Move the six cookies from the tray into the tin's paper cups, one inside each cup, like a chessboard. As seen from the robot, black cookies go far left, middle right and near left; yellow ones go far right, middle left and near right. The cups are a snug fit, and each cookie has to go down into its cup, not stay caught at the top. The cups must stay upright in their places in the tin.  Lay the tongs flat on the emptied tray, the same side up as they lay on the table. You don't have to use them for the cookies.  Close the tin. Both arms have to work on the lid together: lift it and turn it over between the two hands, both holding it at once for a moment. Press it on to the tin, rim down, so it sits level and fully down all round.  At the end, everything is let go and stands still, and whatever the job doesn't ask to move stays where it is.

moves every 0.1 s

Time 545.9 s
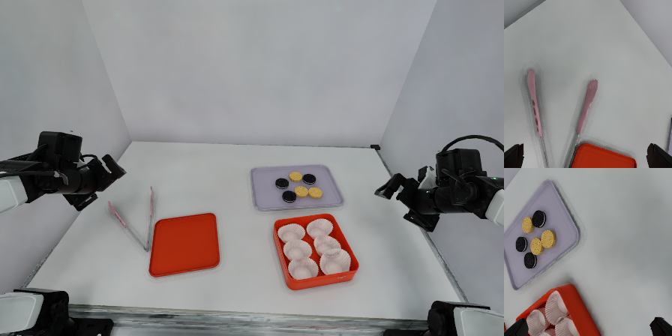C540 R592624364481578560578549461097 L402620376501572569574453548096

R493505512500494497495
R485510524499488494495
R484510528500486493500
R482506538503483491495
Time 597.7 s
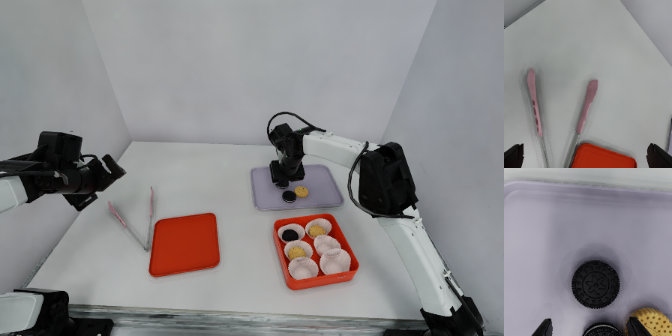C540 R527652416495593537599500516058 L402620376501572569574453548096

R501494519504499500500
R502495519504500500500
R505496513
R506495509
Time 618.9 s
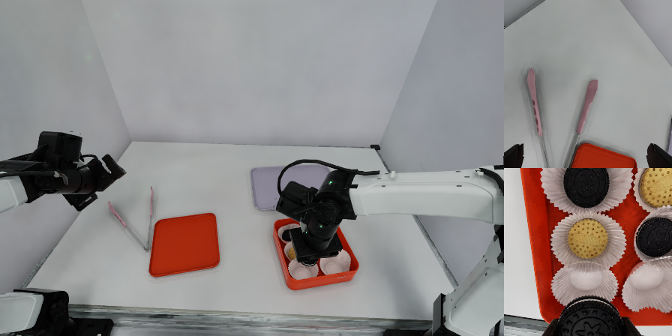C540 R535641335499599513598498518046 L402620376501572569574453548096

hold
hold
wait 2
R500505500
R499510500
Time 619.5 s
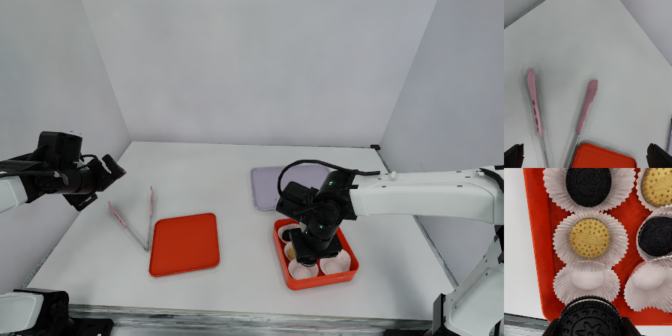C540 R534642334499599513598499518046 L402620376501572569574453548096

R499519500
R498525500
R498527501
R497527502
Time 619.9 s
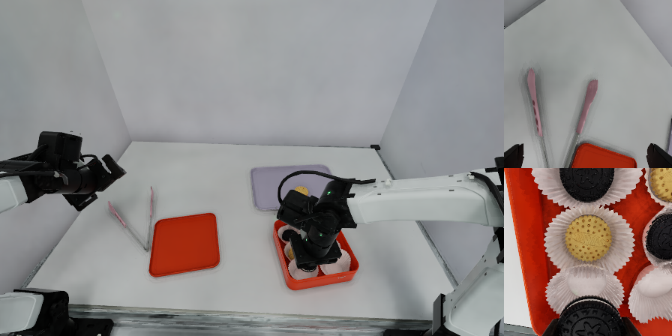C540 R535647334499599513598499518046 L402620376501572569574453548096

R497523503
R497520503
R497517502
R498515502
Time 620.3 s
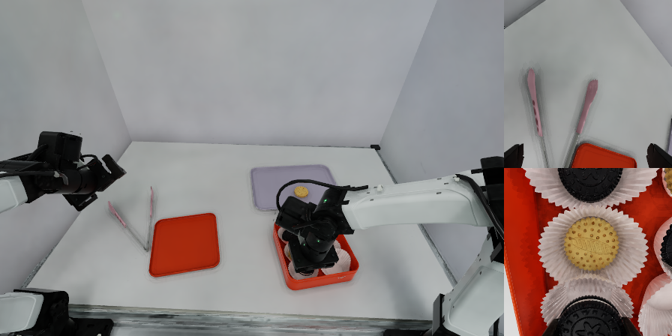C540 R534652334498599513598500518046 L402620376501572569574453548096

R499512501
R500509501
R501507501
R501507500
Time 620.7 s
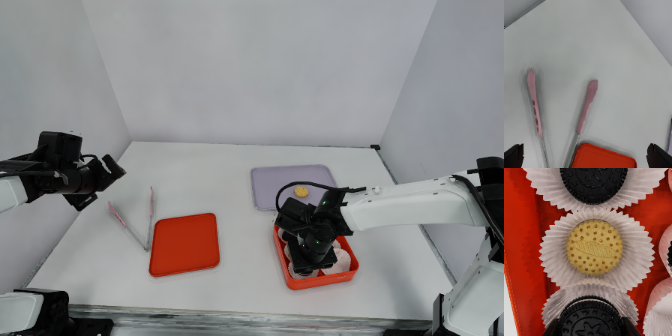C540 R534652334497599514598501518046 L402620376501572569574453548096

R502507500
R502507500
R502506500499500498514
R502504500499500498510
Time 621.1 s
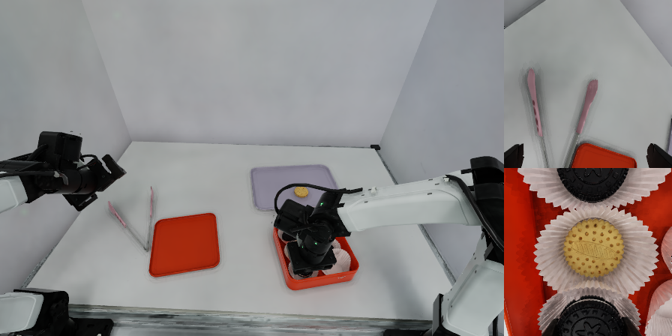C540 R534654334498599513598499518046 L402620376501572569574453548096

R501501501500500499508
hold
hold
hold
R500484501 L505509495499500505492
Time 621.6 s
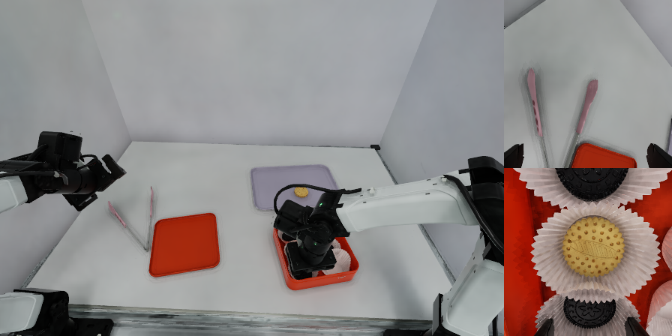C540 R534654334499599513598499518056 L402620376501572569574453548095

R500469500 L510518489498500509492
R500455501 L514526484496499514495
R499457501 L510522487497498512500
R502456506 L507521487499496514492
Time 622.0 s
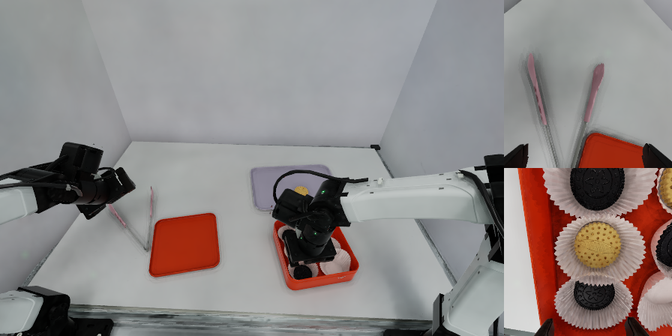C540 R532646335498599513598500518056 L408626372497575566581463546088

R506458511 L506525485499494516492
R507462513 L508528484498495516494
R509471525 L507529484498495517491
R513484532 L503526486499493517491
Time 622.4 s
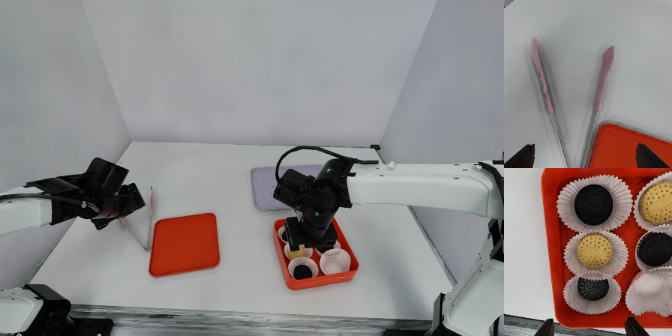C540 R532637340497599514599501516056 L413634367487576563586477546077

R514491539 L505527484499493518494
R511496543499497498500 L506529483499494519491
R507497544499496499500 L505529482499493519492
R505495543500496500500 L502529480499493520494
